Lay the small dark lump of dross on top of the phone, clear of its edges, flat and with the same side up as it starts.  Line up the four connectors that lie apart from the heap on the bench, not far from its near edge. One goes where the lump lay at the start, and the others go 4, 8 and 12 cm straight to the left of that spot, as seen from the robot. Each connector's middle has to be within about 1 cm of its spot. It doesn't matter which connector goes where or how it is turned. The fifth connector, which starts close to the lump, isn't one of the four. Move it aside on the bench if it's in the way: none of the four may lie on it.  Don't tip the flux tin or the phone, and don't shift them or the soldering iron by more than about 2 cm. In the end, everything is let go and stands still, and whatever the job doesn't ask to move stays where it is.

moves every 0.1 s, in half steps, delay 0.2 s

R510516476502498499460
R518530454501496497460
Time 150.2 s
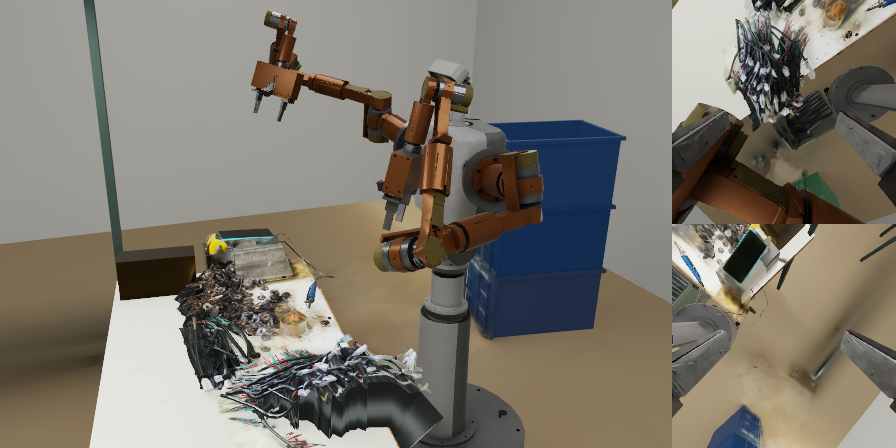C520 R446609786470595487416480550084e448592857 L532628586478597494535513593084e542628547

R529552423503492496466
R536566403504490495482
R540570394503488494493
R542572393503488494500e475528395
R542574393503488494500e480530392
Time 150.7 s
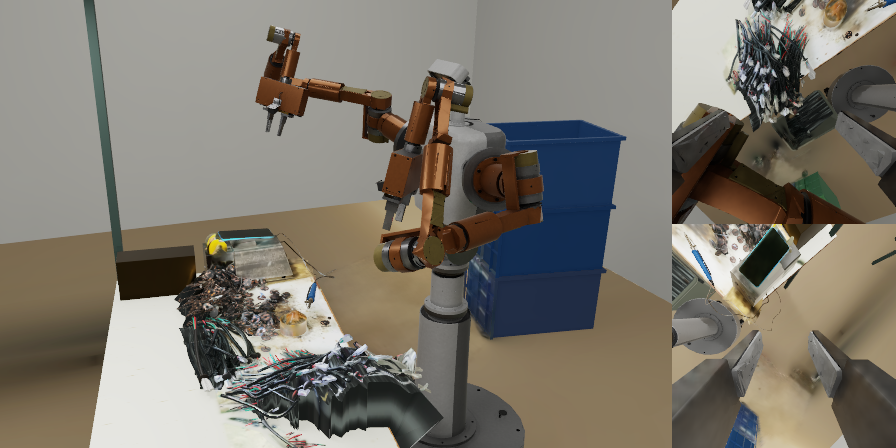C520 R454623766475596488411482542032e442597838 L532628586478597494535513593084e542628547

R542572393504488495500
R542572393506488494500
R541572391505488493500
R541574391503490494500
R542574393503490494500
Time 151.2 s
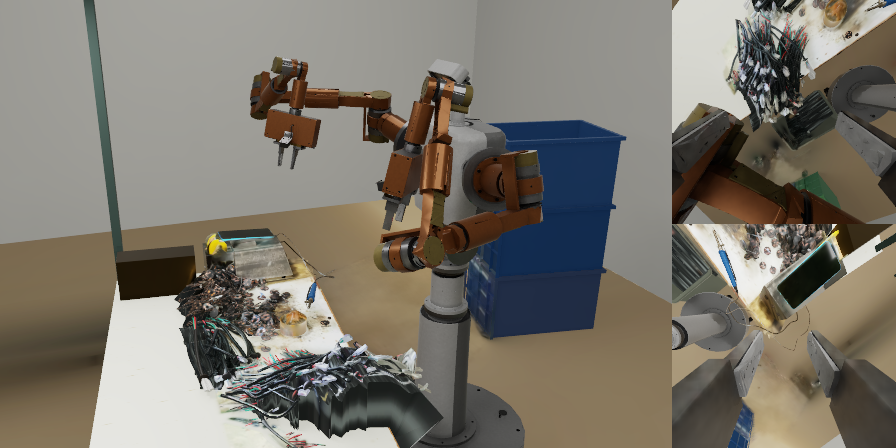C520 R466643738482598491406486530032e439608809 L532628586478597494535513593084e542628547

R542572393503488494500
R542574393505488493500e525536404
R542574393506490494500e532534405
R539572392504490495500
R541572391503488494500
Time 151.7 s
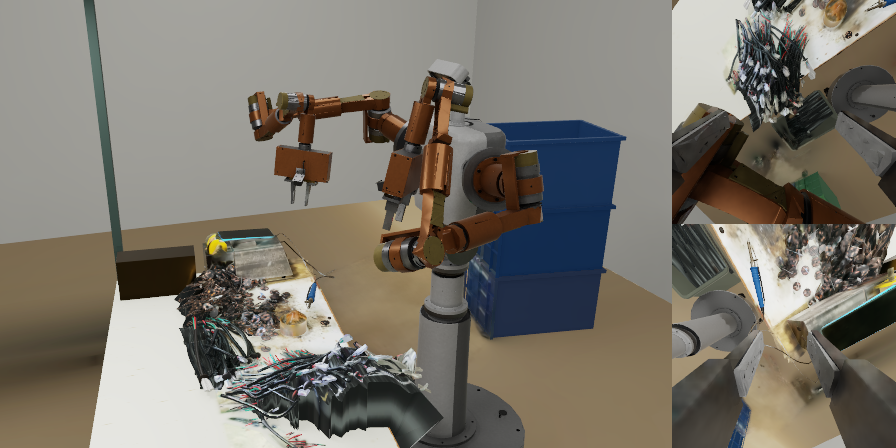C520 R477663709489599494402491519031e445620782 L532628586478597494535513593084e542628547

R542574393503490494500
R540574394503490494500
R540574394506490494500
R538576395506490494500
R538578395503488494500
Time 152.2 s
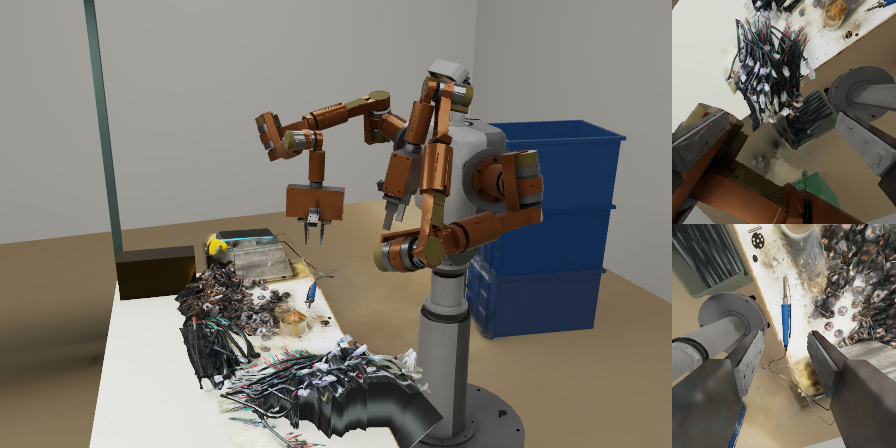C520 R489683681496600498400496507031e458630759 L532628586478597494535513593084e542628547

R532584412503492496500
R527588428503494496500
R515582453
R507574471
R501552486
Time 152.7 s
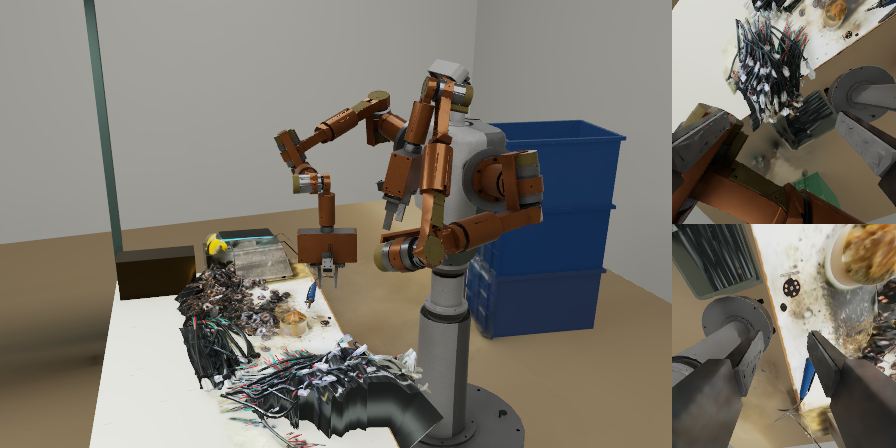C520 R498705660501600500400501498031e474637743 L532628586478597494535513593084e542628547

R495536496
R492518498
R493504499
R491498500
R490498499
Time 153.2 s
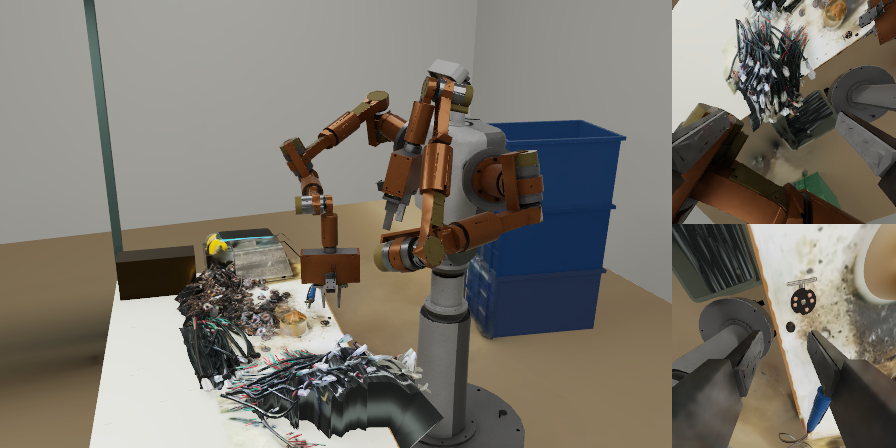C520 R499714658501600501400501499031e478642740 L532628586478597494535513593084e542628547

R492498498e497488499
R493498499
R495498498
R496500500
hold
hold
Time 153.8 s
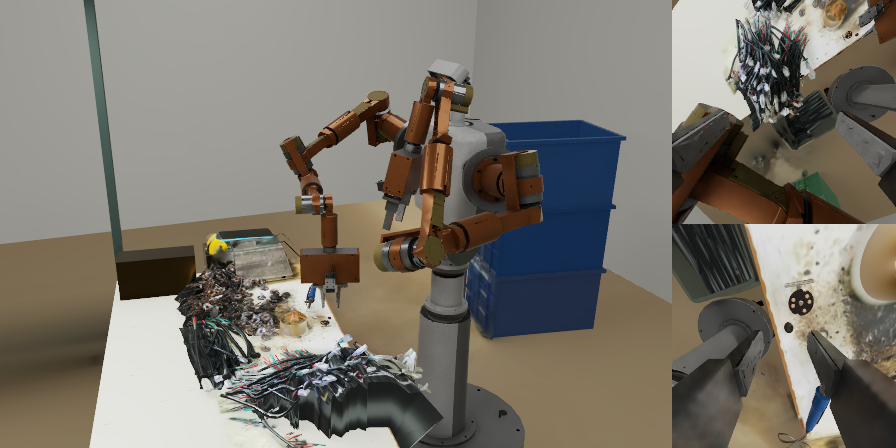C520 R498714658501600501400501499031e478641740 L532628586478597494535513593084e542628547

hold
hold
R496516502500500500494
R494532506500500500494
R496536505
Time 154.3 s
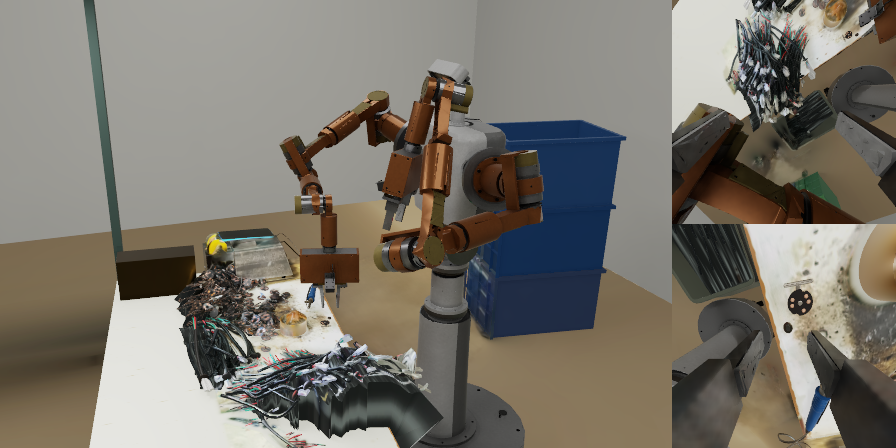C520 R498715658501600500400501499028e478642741 L532628586478597494535513593084e542628547

R499534503
R501526502
R500518500
R500508500
hold
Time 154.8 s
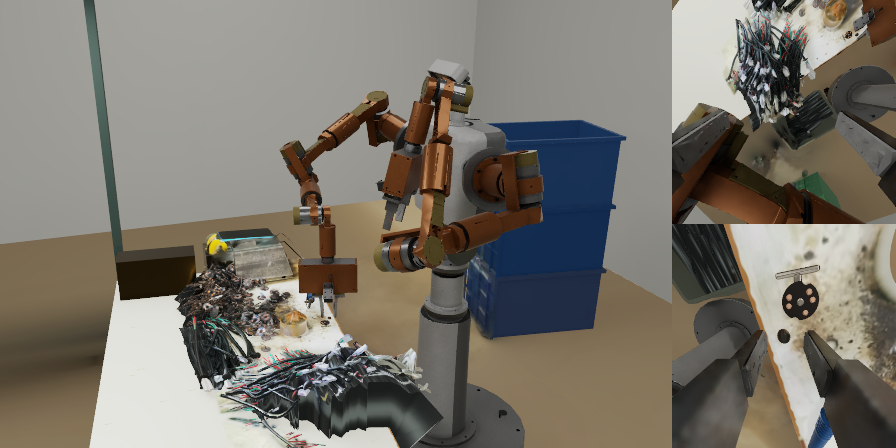C520 R497722659501600500400501499026e478645742 L532628586478597494535513593084e542628547

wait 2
R500502500
R500504500
R500506500
R500506500
R500504500
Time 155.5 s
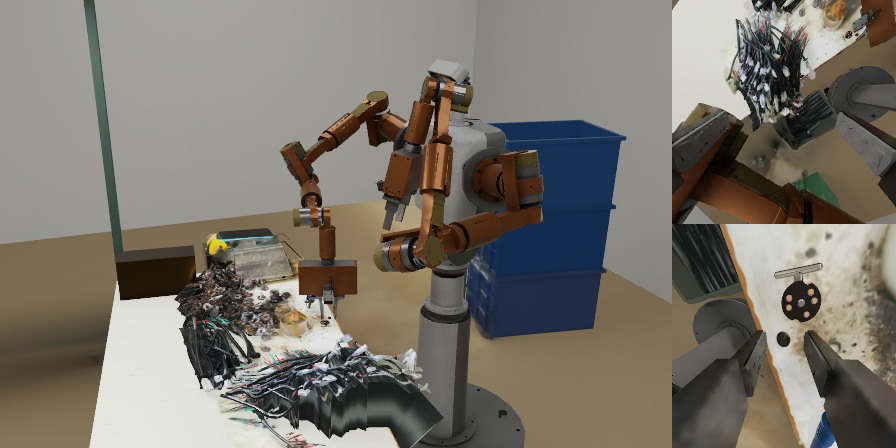C520 R497723659501600500400501499026e479645742 L532628586478597494535513593084e542628547

R500504500
R500504500
R500500500
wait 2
R500498500
R498496501
hold
R500498500500500500495
R500498500500500500495
R500498500500500500493
R500498500500500500493
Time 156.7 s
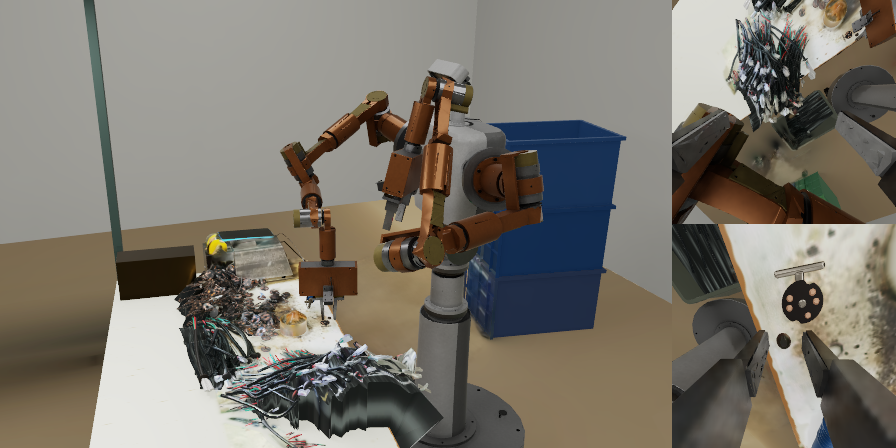C520 R497723659501600500400501499022e479646742 L532628586478597494535513593084e542628547

R500500500500500500493
R500500500500500500493
R500500500500500500495
R500500500500500500495
R500500500500500500495
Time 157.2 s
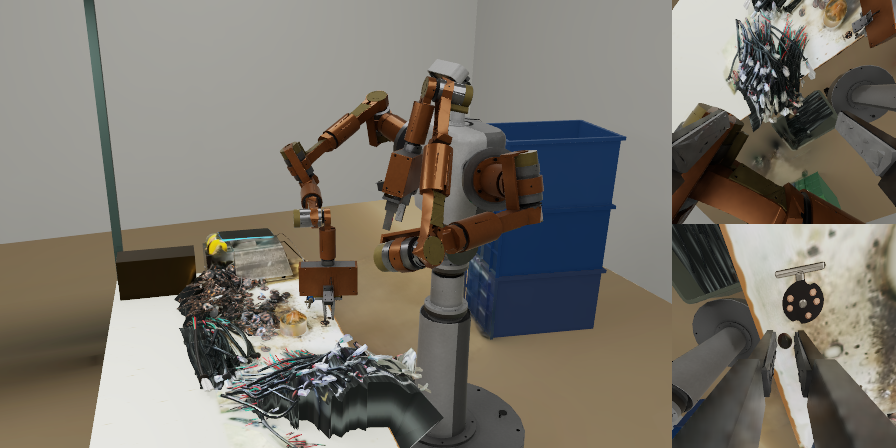C520 R497723659501600500400501499010e479646742 L532628586478597494535513593084e542628547

R500500500500500500495
R500500500500500500495
R500500500500500500495
R500500500500500500507
hold
hold
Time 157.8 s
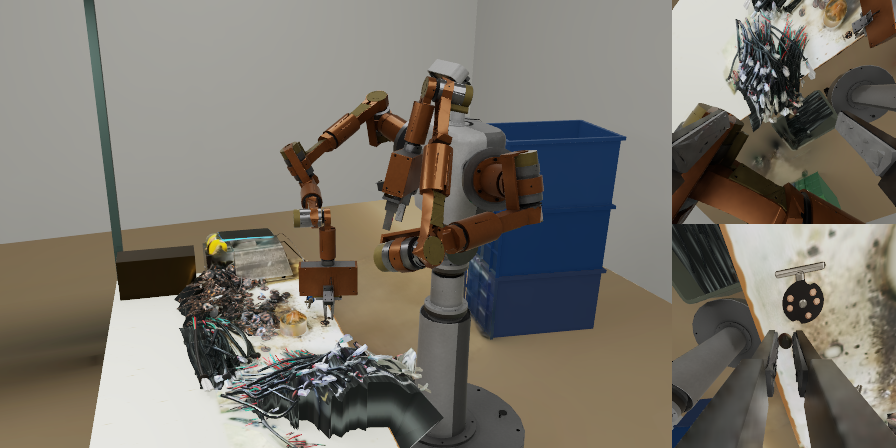C520 R497723659501600500400501499009e479645742 L532628586478597494535513593084e542628547

hold
R498472501
R499444503
R484416516
R469400531
